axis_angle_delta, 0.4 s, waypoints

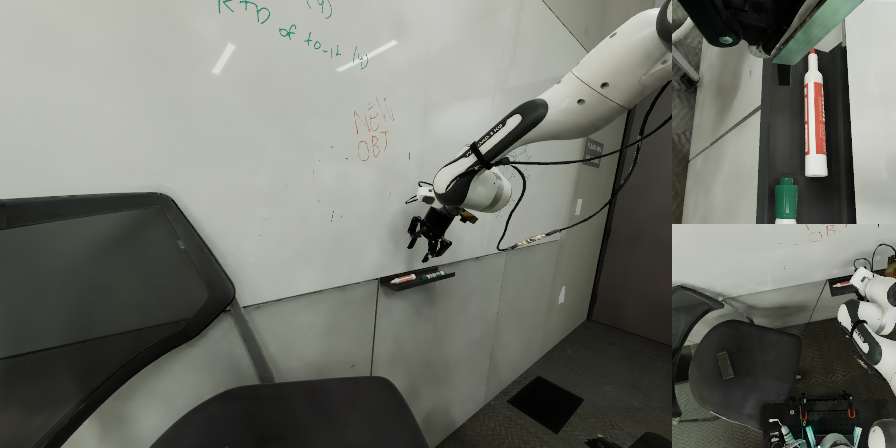R 695 -63 203, 44 8 -90, 87 19 45, 63. Camera 46 519 408, 90 -41 -15, -40 -91 6

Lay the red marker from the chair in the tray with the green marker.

position: -1.0 0.2 -0.1; rotation: 0.63 -0.07 -0.77 0.6; gripper: 6.2
